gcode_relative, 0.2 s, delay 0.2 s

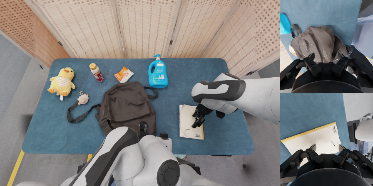R 304 -333 47, -43 21 -88, -79 38 48, 85. L 221 -8 130, 35 22 -91, -94 5 -34, 85. Camera 177 -13 767, 40 1 -92, 1 -100 -1

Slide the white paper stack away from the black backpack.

T1 G91 G1 X-0.3 Y-0.6 Z0.0
T2 G91 G1 X1.8 Y0.0 Z-6.5
